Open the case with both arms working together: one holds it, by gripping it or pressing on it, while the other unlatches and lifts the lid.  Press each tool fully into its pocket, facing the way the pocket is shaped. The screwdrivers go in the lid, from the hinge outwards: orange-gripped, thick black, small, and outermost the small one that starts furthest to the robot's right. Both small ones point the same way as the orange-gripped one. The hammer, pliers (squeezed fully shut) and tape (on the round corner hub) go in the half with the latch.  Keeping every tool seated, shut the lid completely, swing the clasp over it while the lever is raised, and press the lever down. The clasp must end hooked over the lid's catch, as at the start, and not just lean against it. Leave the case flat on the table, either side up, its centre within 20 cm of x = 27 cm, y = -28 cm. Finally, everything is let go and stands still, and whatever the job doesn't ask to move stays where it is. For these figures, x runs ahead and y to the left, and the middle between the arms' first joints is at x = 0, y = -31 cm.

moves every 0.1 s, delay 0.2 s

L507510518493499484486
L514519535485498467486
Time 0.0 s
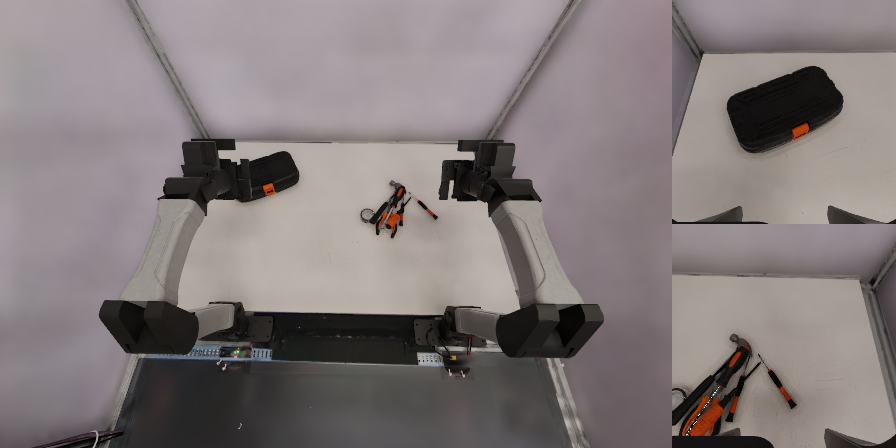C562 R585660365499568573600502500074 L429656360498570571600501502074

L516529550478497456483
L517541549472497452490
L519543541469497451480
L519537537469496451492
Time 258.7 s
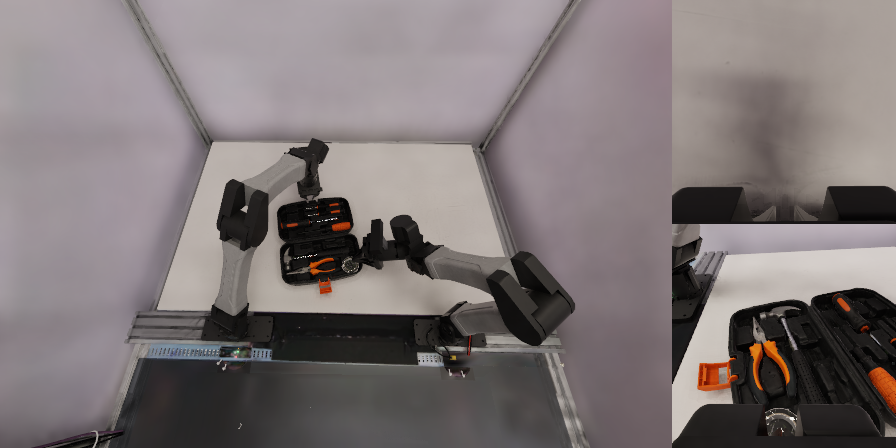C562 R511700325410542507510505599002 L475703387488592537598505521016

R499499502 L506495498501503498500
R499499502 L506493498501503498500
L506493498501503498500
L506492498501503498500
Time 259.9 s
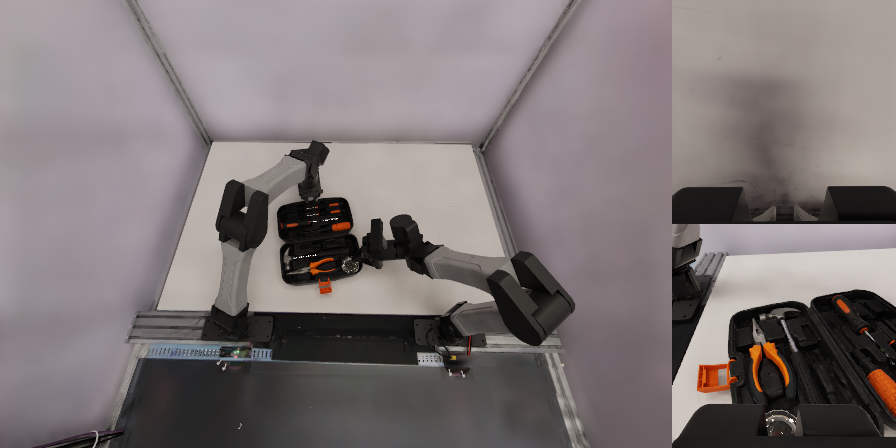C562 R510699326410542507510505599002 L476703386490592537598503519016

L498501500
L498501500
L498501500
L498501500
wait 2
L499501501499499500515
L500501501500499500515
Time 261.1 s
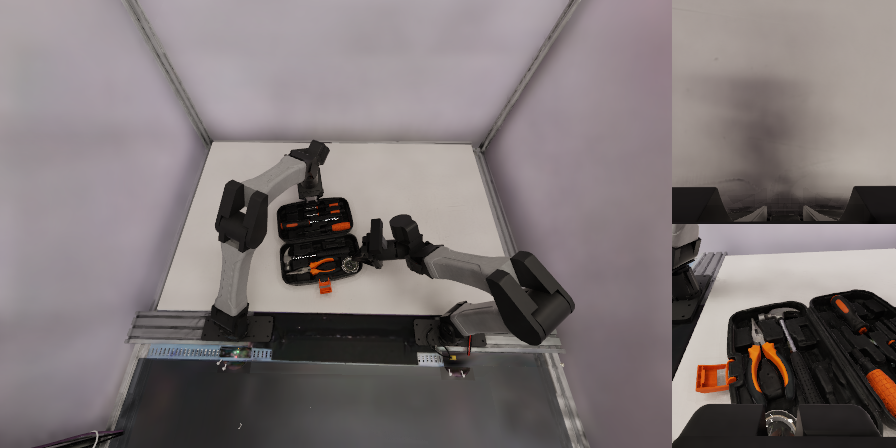C562 R510699326410542507510504599002 L477703386491592537598502518031

L500505491
L500505491498499501500
L500505491498499502500
L500505491497499502500
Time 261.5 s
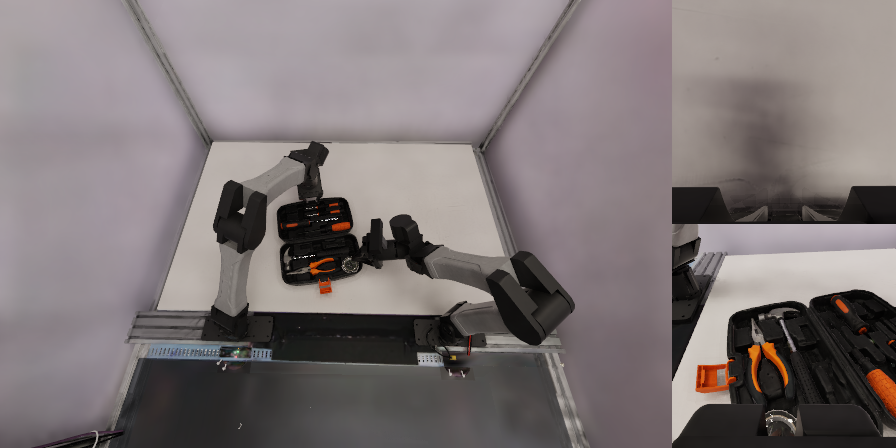C562 R510699326410542507510504599002 L477703385492592539598501518030

L500505491497499502500
L500505491497499502500
L500505491497499502500
L500505491497499502500
L500505492497500501500
L499505492497500501500
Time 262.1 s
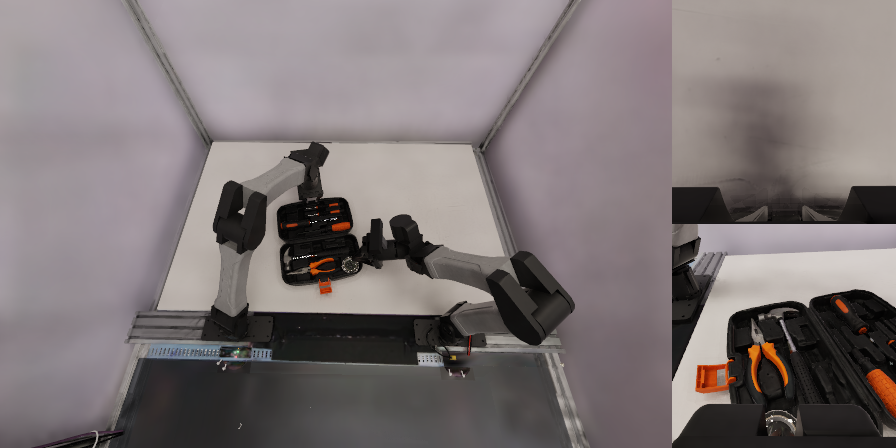C562 R510699326410542507510504599002 L477703385491591540598501518030

L499502498
L498502499
L498501498
L498502498
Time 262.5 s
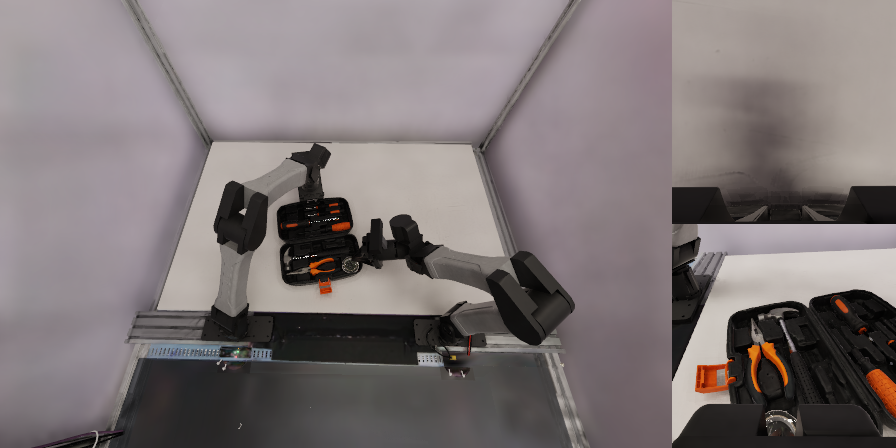C562 R510699326410542507510504599002 L477704384490592538598503519030

L498502498
L498501499
L498501499
L498501499
L498501499
L498501499
L498501499
L499501498
L499501498
L499501498
L499501498
R499503502502500501500
R498505505503500502500
R499512503502500501500 L500501499499500500495
R502517500500500500500 L500501499499500500495
R507524494496500497500 L500501499499500500490
R511528489494501495500 L500501500499500500490
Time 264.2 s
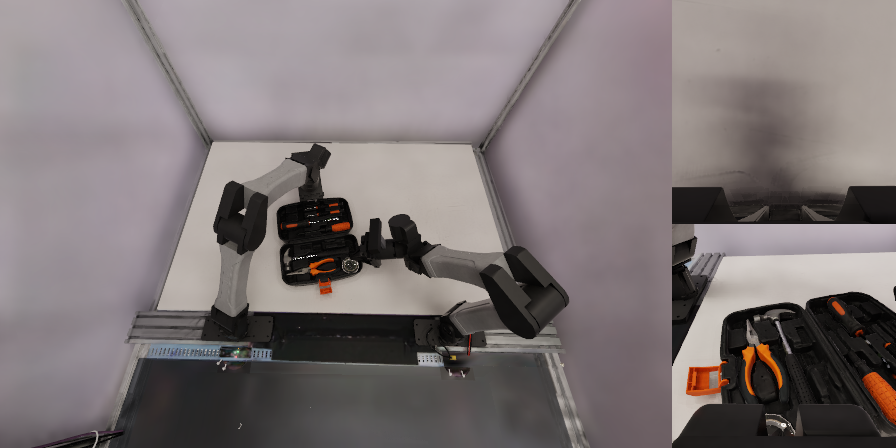C562 R509700328409541508510503599002 L477704383490592538598503519027

R513525488494501495500 L500501500499500500495
R515523487494501494500 L501501500500500500490
R515520487494502494500 L501500501500500500495
R516522486493502493500 L501501501500500500495
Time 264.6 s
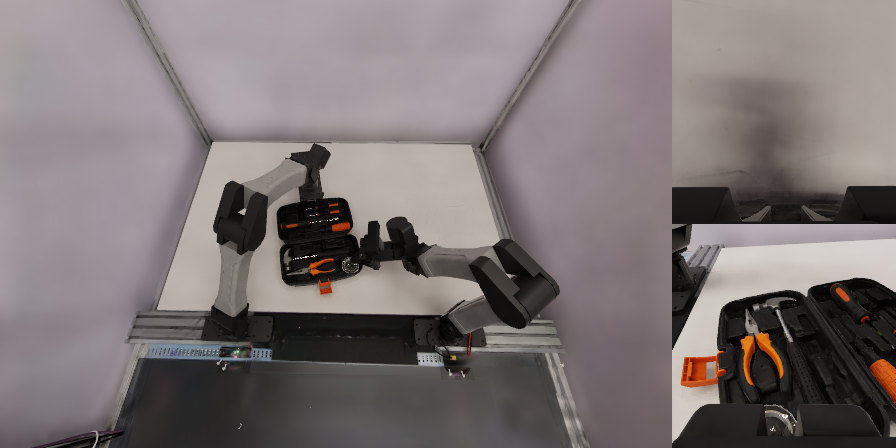C562 R510705327410543507510506599002 L477704383490592538598503519024

R517524485492502492500 L500501501500500500495
R519526483491502492500 L501500501500500500505
R520528482490502491500
R521530480489503490500
R523532479488503489500
R523533479488503489500
R523532479488503489500
R523532479488503489500
R523532479488503489500
R523532479488503489500
R523532479488503489500
R523532479488503489500
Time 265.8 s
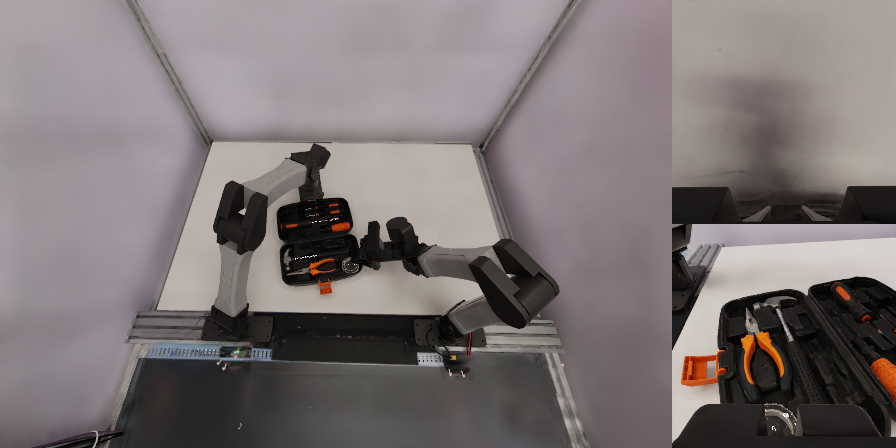C562 R510705327410543507510506599002 L477704383490592538598503519024

R523532479488503489500
R522532479488503489500
R522532479488503489500 L498493497498500501507
R523532479488503489500 L495485492496500502500
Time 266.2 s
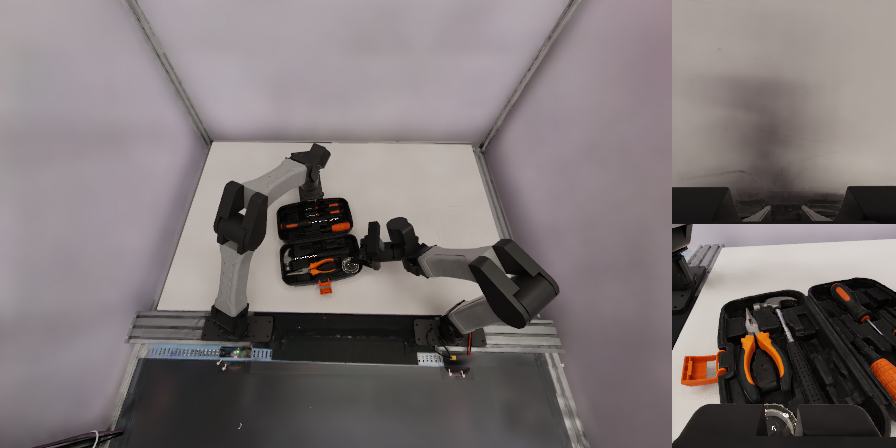C562 R510705327410543507510505599002 L477704383490592538598503519024

R523532479488503489500 L495478490496501502500
R523532479487503489500 L495474489496501501500
R522532479487503489500 L496471488496501501500
R522532479487503489500 L497467487496501501500
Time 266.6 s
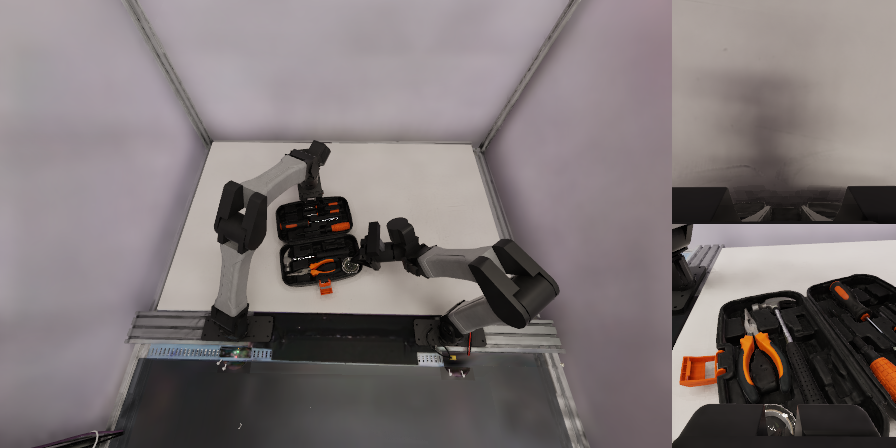C562 R510705327410543507510505599002 L476701383489593535598504520025

R522532479487503489500 L498463484496501500500
R522532479487503489500 L499462482496501500500
R522532479487503489500 L500460480497501500500
R522532479487503489500 L501458478
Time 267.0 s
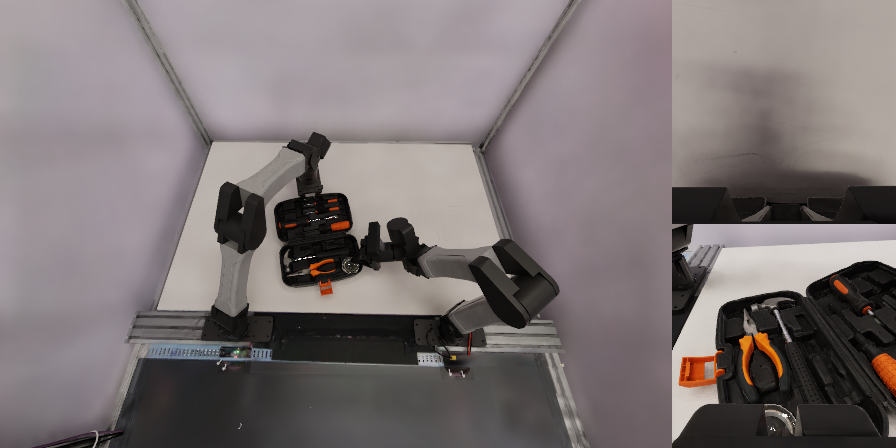C562 R510705327410543507510505599002 L476693381488594532598505521025

R522532479487503489500 L505453490506500499500
R522532479487503489500 L508448502513499498500
R522532479487503489500 L509445496522499500500
R522532479487503489500 L509441489529499501500
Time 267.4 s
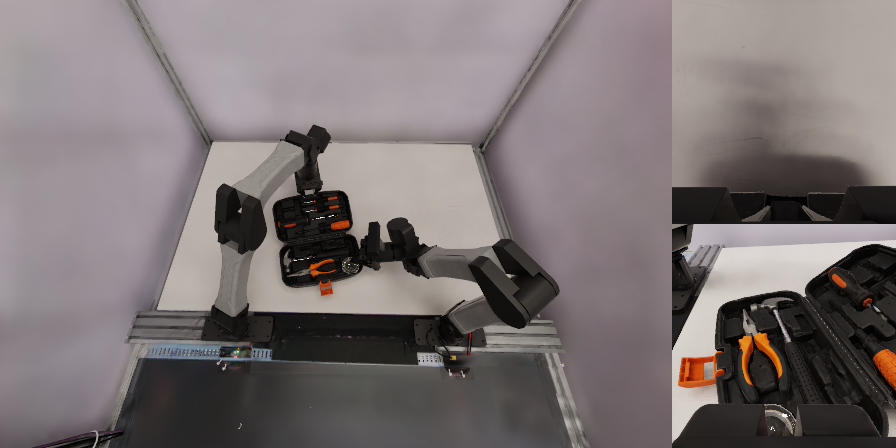C562 R510705327410543507510505599002 L476686378488595528597506522025

R522532479487503489500 L508441482535500502500
R522532479487503489500 L508445479536500502500
R522532479487503488500 L507457482535499502500
R522532479487503488500 L505467486533498501500
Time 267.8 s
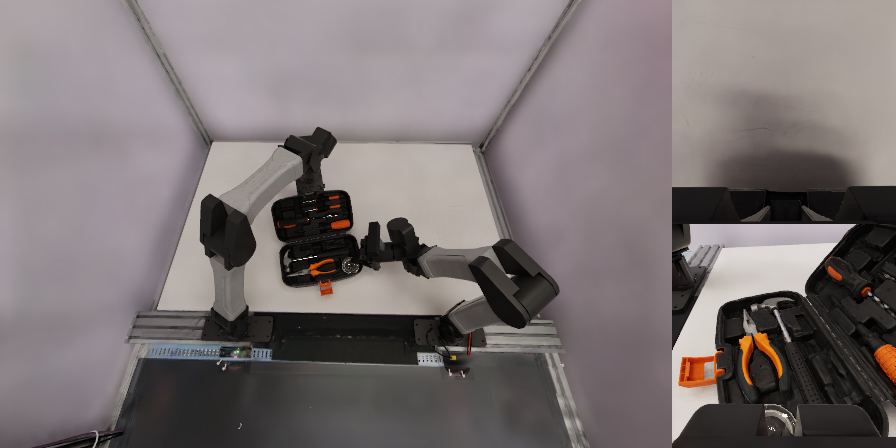C562 R510705327410543507510505599002 L478675370485588544598506521025

R522532479487503489500 L504475495526498500500
R523532480487503489500 L503479496523498500500
R523532479487503488500 L502483496520498499500
R522532479487503489500 L502484494520499499500
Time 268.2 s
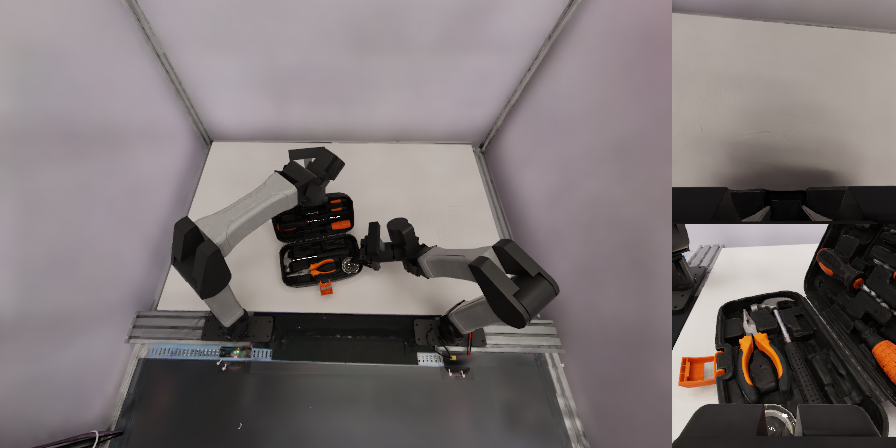C562 R510705327410543507510505599002 L480669361483576563598505520025

R522532478487503489500 L501486498516498498500
R522532479487503488500 L501489498512499498500
R522532479487503489500 L502491498510500498500
R522532479487503489500 L502492496510500498500
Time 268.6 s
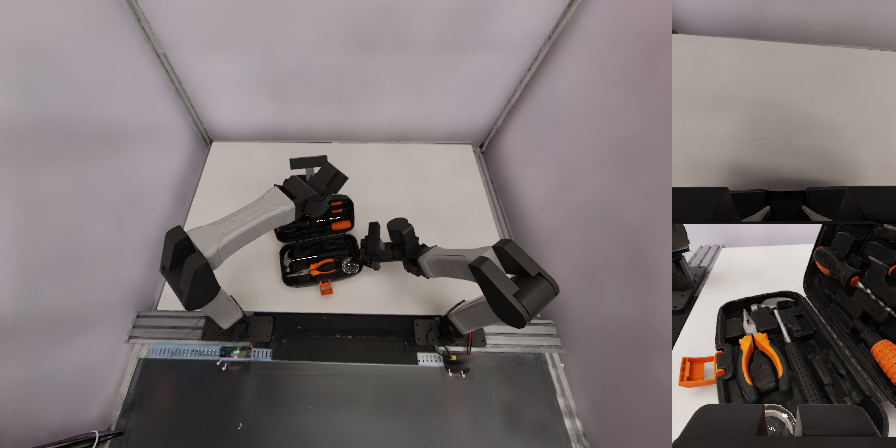C562 R510705327410543507510505599002 L481667358482568571598505520025

R523532479487503488500 L502493494509500498500
R522532479487503488500 L502495493508501498500
R522532479487503488500 L502496492507501498500
R523532480487503489500 L502497493506501498500
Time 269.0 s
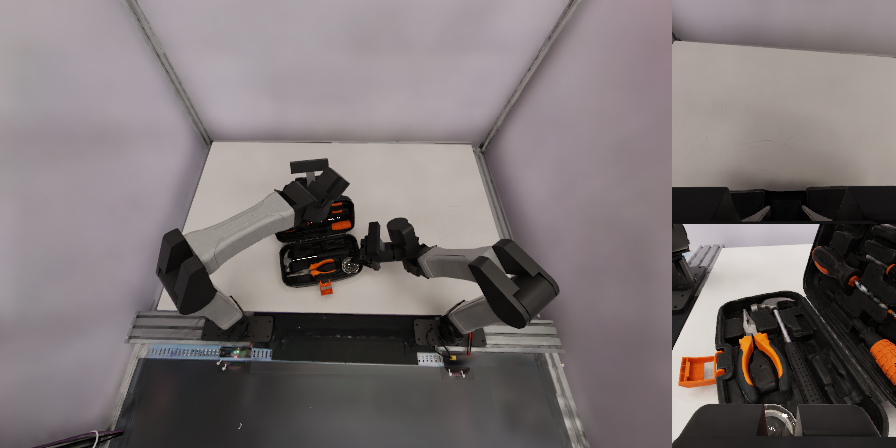C562 R510705327410542507510505599002 L481667356481564575598505520025

R523532480487503489500 L502497495504501498500
R522532479487503488500 L502498496503501497500
R521532478487503489500 L502498496503501497500
R522532479487503489500 L502498496503501497500
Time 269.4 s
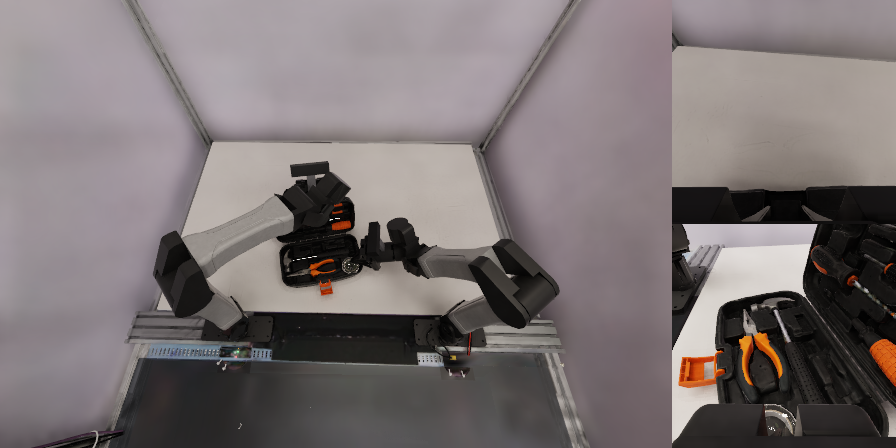C562 R510705327410543507510505599002 L481667355481562576598505520025

R523532480487503489500 L501498496503501497500
R522532479487503488500 L501498497502501498500
R522532479487503489500 L501499499
R522532479487503489500
R522532479487503488500
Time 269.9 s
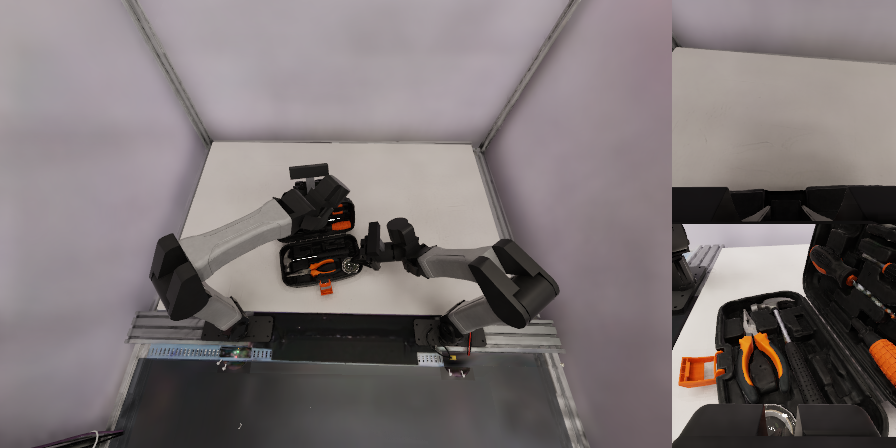C562 R510705327410542507510505599002 L481666354483561578598503519025

R522532479487503488500
R522532479487503489500
R523532480487503489500 L499499495503500500500
R522532479487503488500 L498498489506499501500
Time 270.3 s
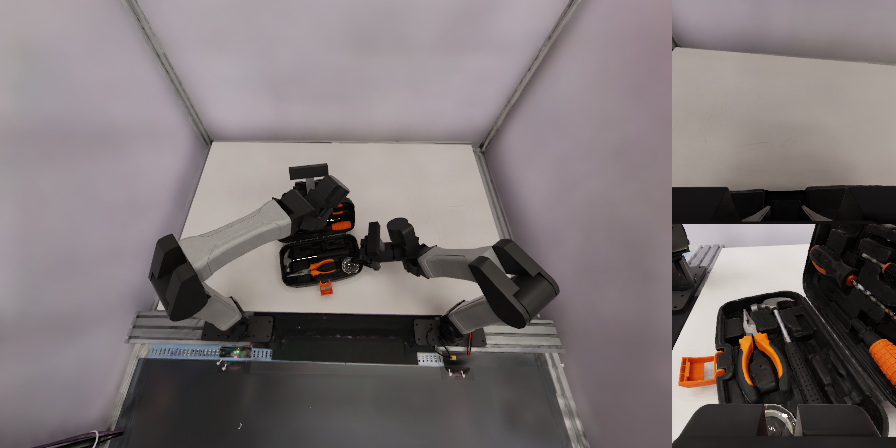C562 R510705327410542507510505599002 L481666354483560578598503519025

R522532479487503488500 L499498485506498501500
R522532479487503489500 L498499483503497501500
R523532480487503489500 L498501483501497501500
R522532480487503488500 L498502481499497500500
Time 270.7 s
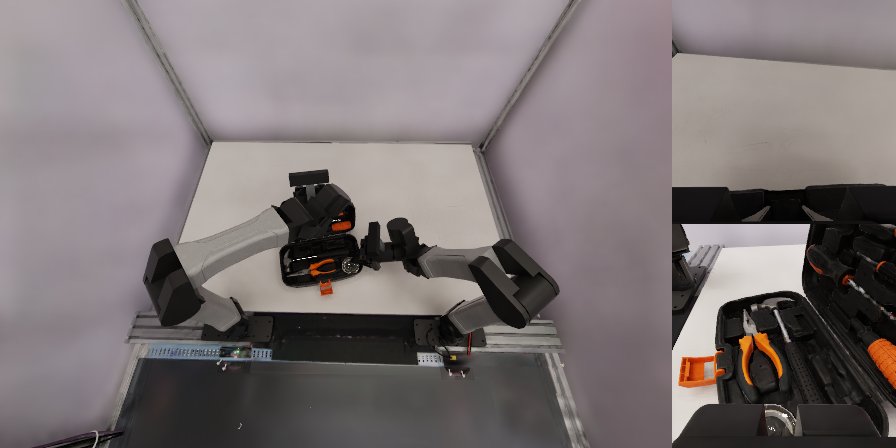C562 R510705327410542507510505599002 L482666351484556581598502519025

R522532479487503488500 L498504477499497500500
R522532479487503489500 L498506475498496499500
R523532479487503488500 L498508473498496500500
R522532479487503489500 L498510472497496500500
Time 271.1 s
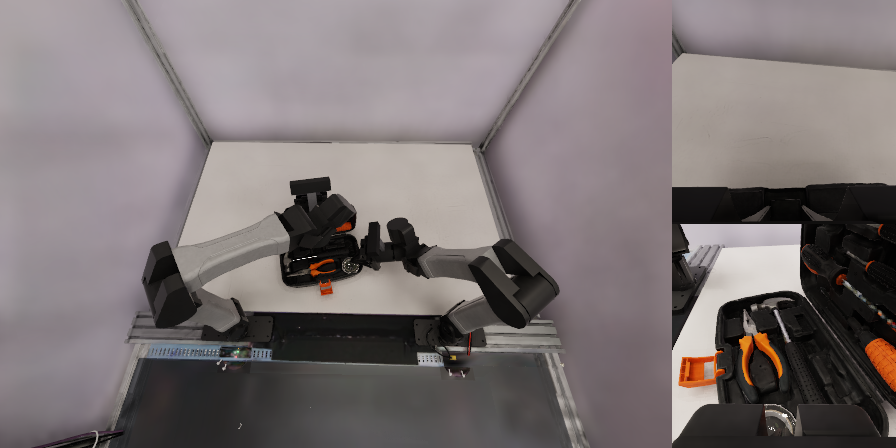C562 R510705327410542507510505599002 L483665345483554582598501520025

R522532479487503488500 L498512472497497500500
R522532479487503489500 L498514471497497500500
R520528481489502490500 L498516471497497500500
R517525482490501492500 L498517472496496500500
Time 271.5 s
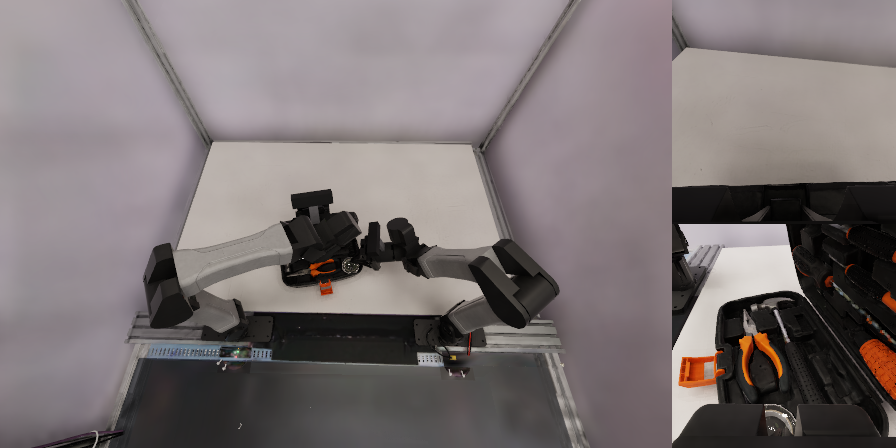C562 R510705327410542507510505599002 L485666337483554582598500520025

R514520479491496494500 L499520473496497500500
R512515476491491495500 L501522473495497501500
R522501479495490497500 L501523476495498503500
R531487483497489500500 L501522479494498503500
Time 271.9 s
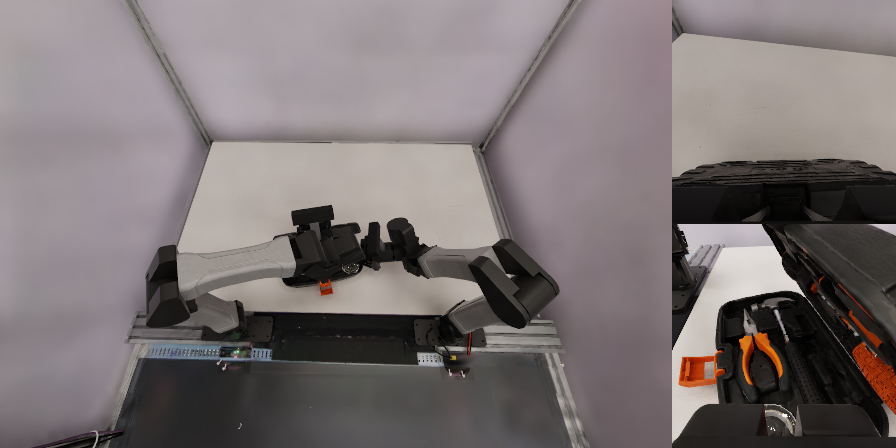C562 R510705327410542506509504600002 L487670328485556581598498520025

R551483496492503497500 L500520484494498503500
R562482509490515496500 L499519487494498502500
R557487503487524493509 L499518489494498502500
R544488491487528492509 L500518490494498502500
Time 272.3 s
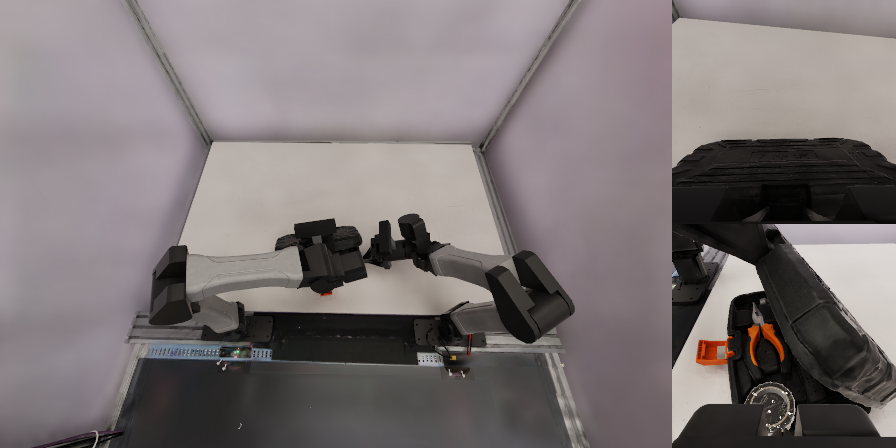C562 R520702327410544506509504600002 L488675321486560579598499519025

R530489480487531491505 L500518491495498502500
R528497475485536490500 L500518492495498502500
R528504473483539489500 L502518493495497501500
R530507475483541488500 L504517494496497500500
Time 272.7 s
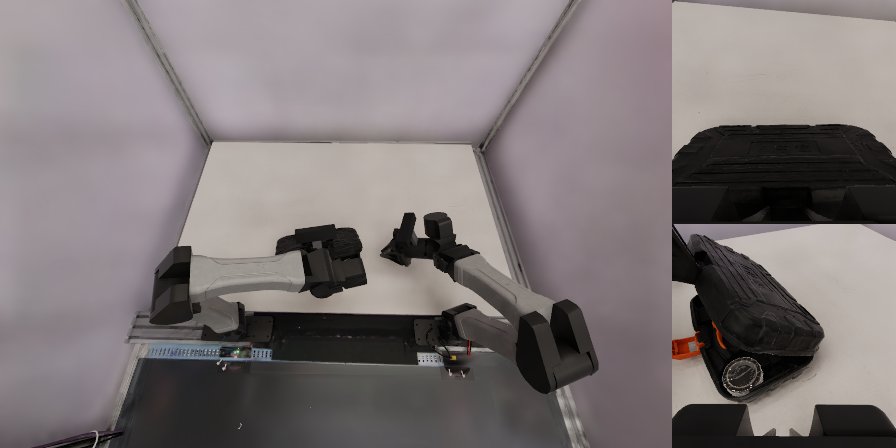C562 R533695330418550529537507593011 L488679317486564576598499518025

R533505479485543488510 L505521493496497500500
R536503481487545487510 L505524492496498500500
R538498485490546486505 L504528492496498500500
R539490488494546486500 L504528493497498501500
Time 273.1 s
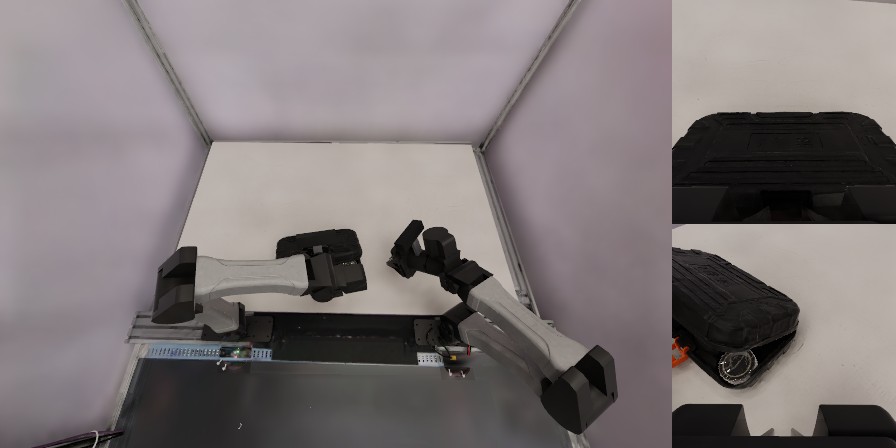C562 R539695323437562547566511575018 L488683314486567573598500519025

R525479493498538491500 L505525496498498500500
R512473495500530495500 L505523498498498500500
R507480498501521498500 L504520500
R507489500500515500500 L504518501499498501500
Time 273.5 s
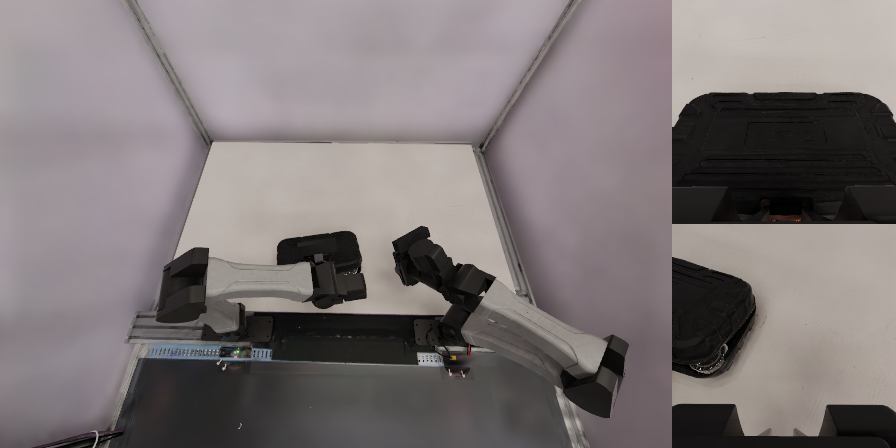C562 R546692319463571560587504549019 L488690311486570570598501519025

R510497500499511500500 L503517501
R507497499499506501500 L502516502499498502500
R503496499500504501500 L502512503
R502495499500502502500 L502508504
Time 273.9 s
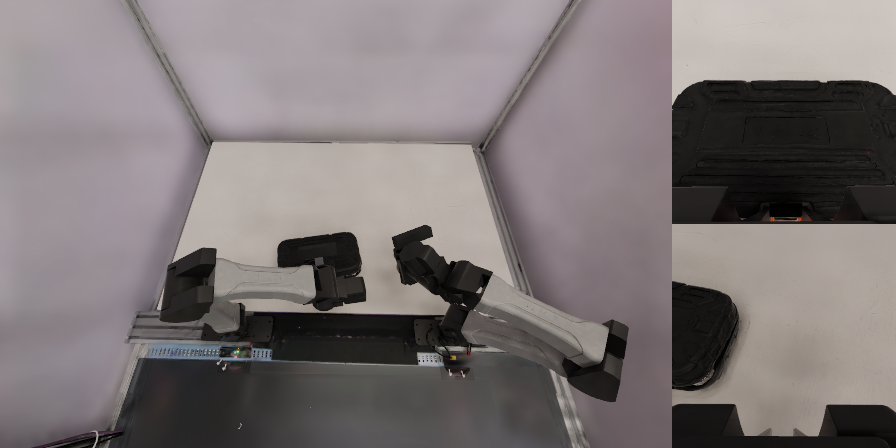C562 R548690319474572564593501537019 L488695309486572568598501520025

R501495500 L502505504
R499494500 L502505504
R498495500 L502505504
R498496500 L502503504
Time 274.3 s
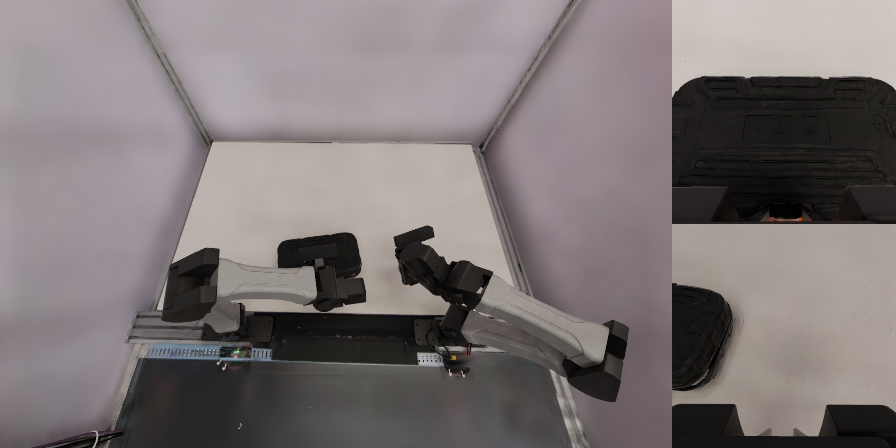C562 R549690319476572565594501534019 L488696309485573567598501520025

L502500504
L502497504
L502497504
L502497504
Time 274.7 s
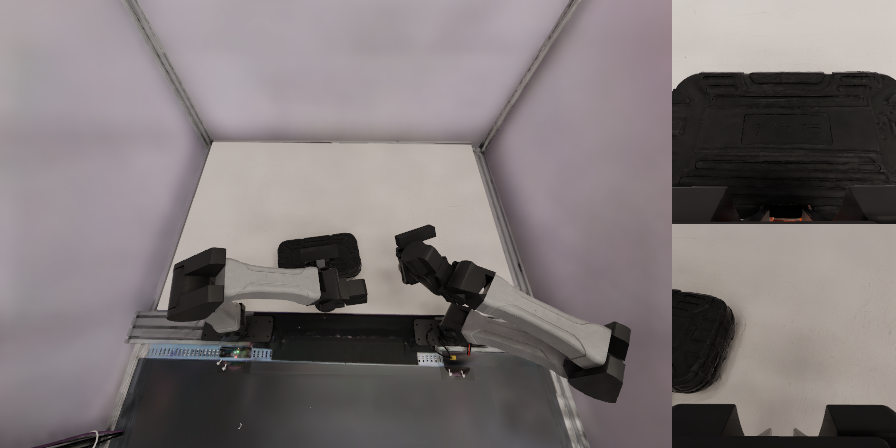C562 R548688319475571565594502534019 L488698309484573566598503520025

L502497504
L502497504
L502497504
L502497504
L502497504
L501497503
L501497503
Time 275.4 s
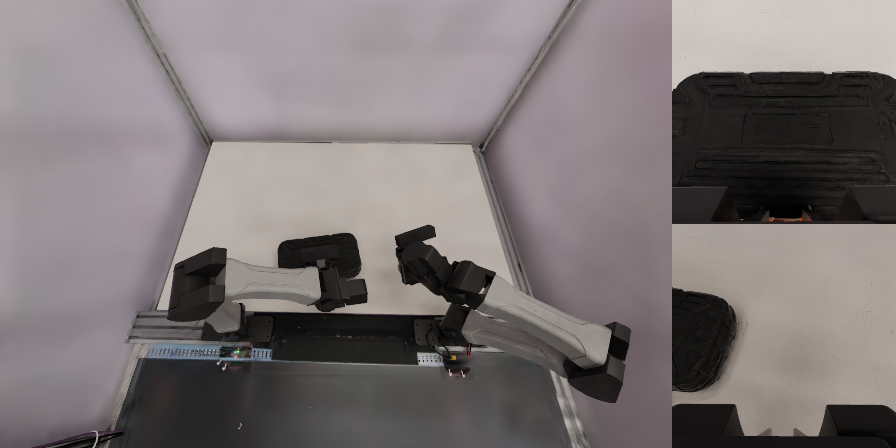C562 R548688319474572565594503535019 L488698309484573566598503520025

L501497502
L501497502
L501498502
L501498502
L501498501
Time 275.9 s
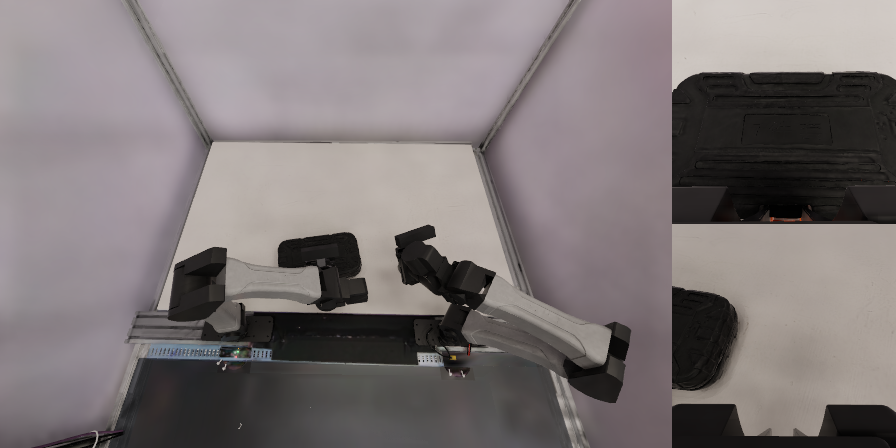C562 R548688319474572565594503535019 L489698309484573566598504520025

L500498501
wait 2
L500499500500500500490
L499500499
L499500499500500500514
L500500499499500500507
hold
L500502497
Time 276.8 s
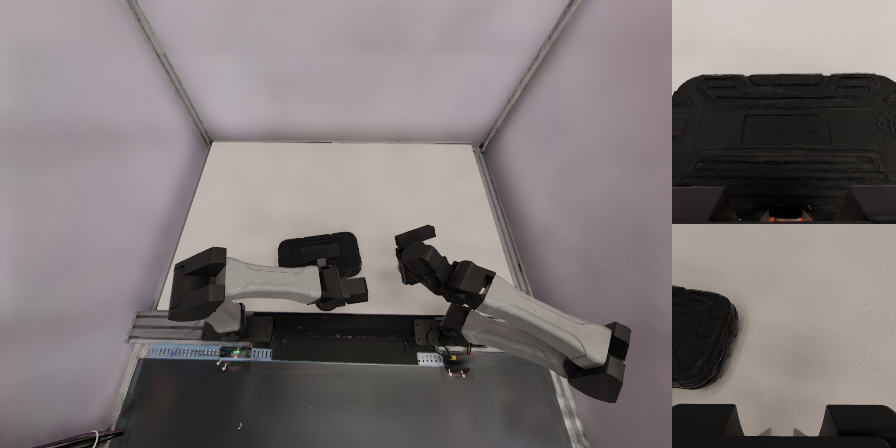C562 R548688319474572565594503535019 L489697310484572567598504520029

L499502497
L499502497
L503502489498503499500
L507502482498506499500
L510502475498509499500
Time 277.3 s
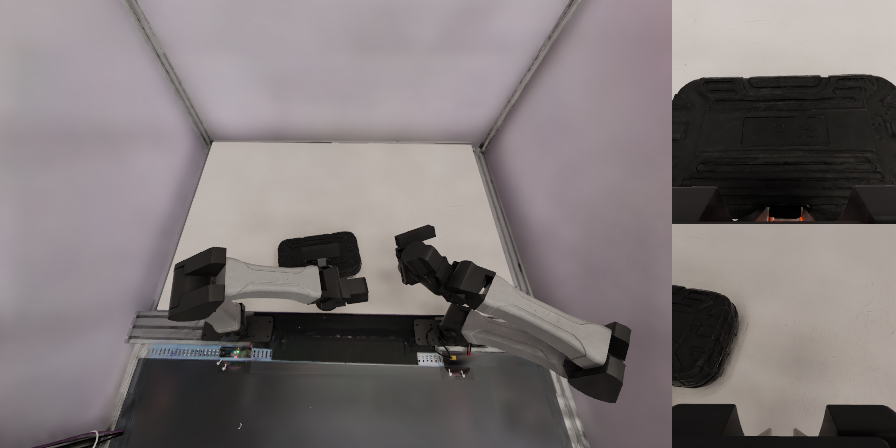C562 R548688319474572565594503535019 L489697310484572568598504519031

L512502470498511499500
L512490476498508492500
L510477483497505486500
L509465490497505482500
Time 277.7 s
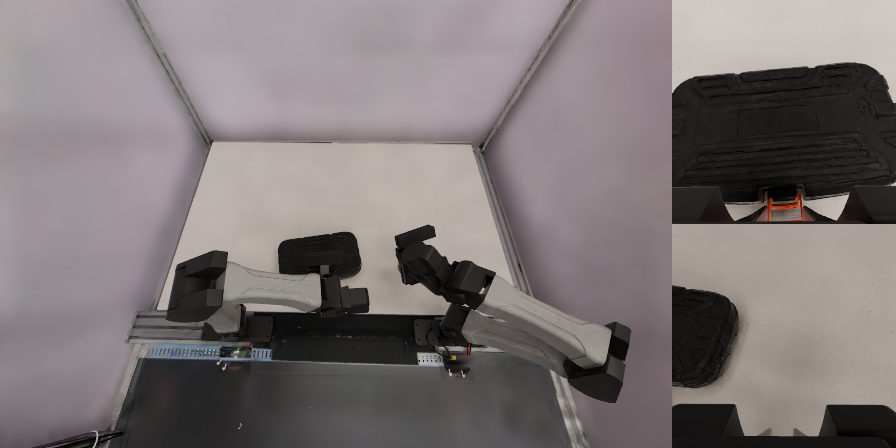C562 R548688319474572565594503535019 L490696306488571570599506511030

L509459491497508481500
L505470496493510483500
L503482500488512484500
R503496507503509502500 L493493509483516484496
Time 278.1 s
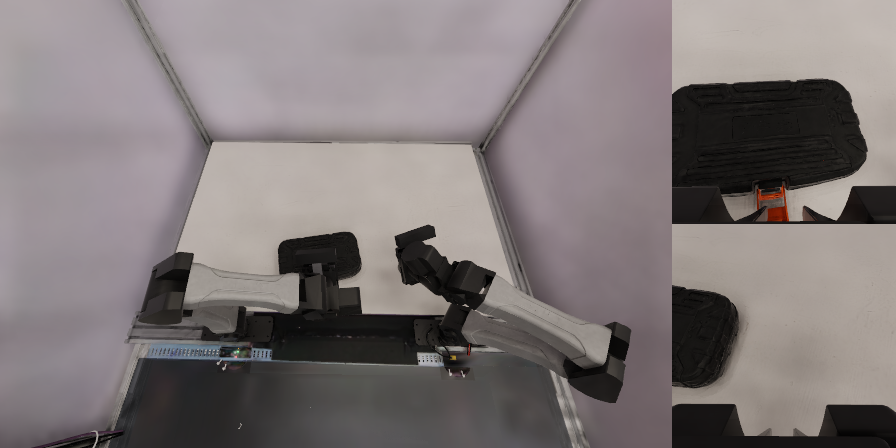C562 R548688319474572565594503535019 L492685305503570571599489506030

R506492514507517505500 L484499514481522484500
R484496506508517506509 L484503510476529479491
R461502497508513507509 L490504502471536474494
R441505489508509506512 L500504494467540468490
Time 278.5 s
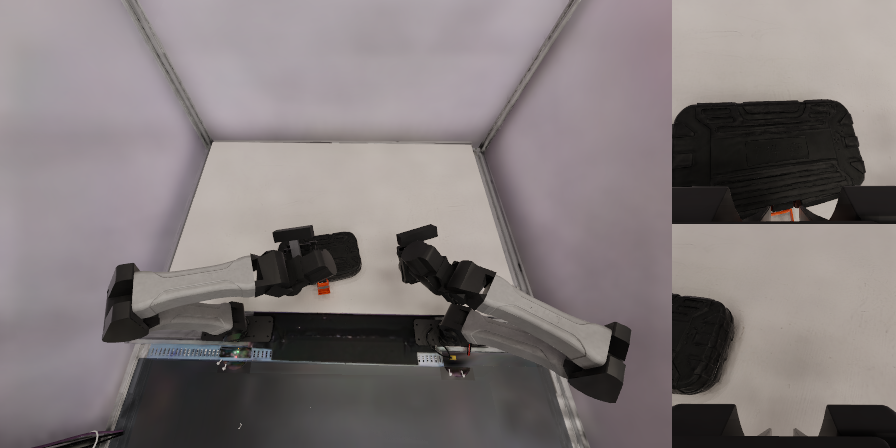C562 R549687320476570568596504529021 L483681314516577562597475506023

R438509489508511506506 L507502488465544462500
R439505492510513508513 L511499496467541457492
R440501492512513510508 L510496509469536453500
R440500493512513509512 L511496517478527458500
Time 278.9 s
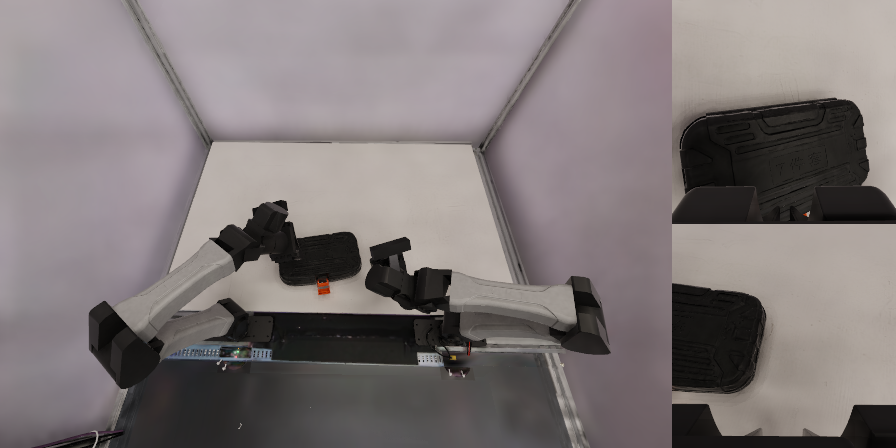C562 R532692313480569570596499529037 L474684321541585533589455503007

R442503492512512507506 L514495519489520465506
R441506490511510506517 L516500504497515475500
R441508487510508505512 L514507499499511482500
R449511489509506505506 L510510499500506488500
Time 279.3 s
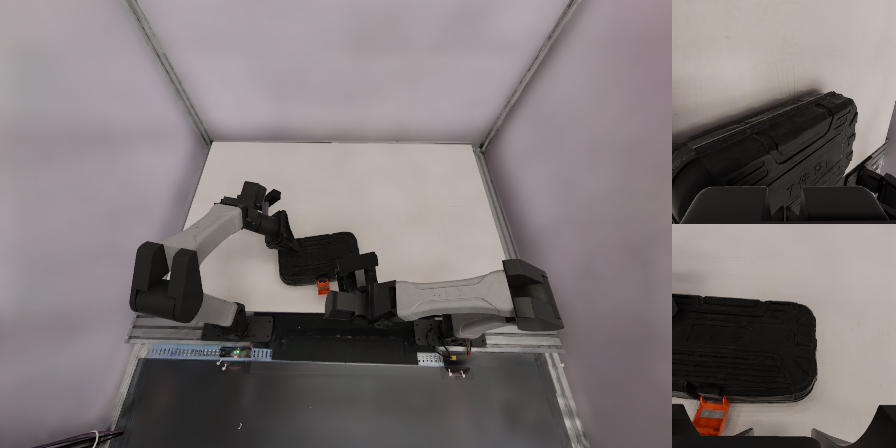C562 R511693309482562576597501522053 L472691329568574501573432507002

R459514492507505504500 L508513498500504491500
R480519499506504502500 L504517495501503496500
R493522503505503501500 L500521495501503499500
R504526504504502499500 L495525494501502504500
